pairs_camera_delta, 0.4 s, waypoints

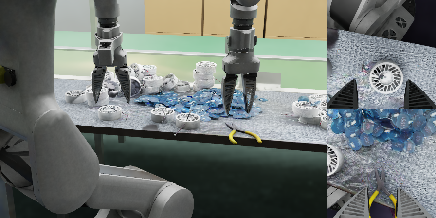R 218 -1 1304, 0 94 35, 99 -6 15, 54. L -163 -33 1411, 0 90 43, -100 -1 2, 92. Camera 515, 0 -94 -34

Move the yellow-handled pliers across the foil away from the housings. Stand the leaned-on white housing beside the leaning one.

R: rotation rx=+0.0 ry=+0.0 rz=+0.0 grip=-1 | L: position x=-11 y=-1 z=+2 rotation rx=-1.1 ry=+0.0 rz=+0.0 grip=+1
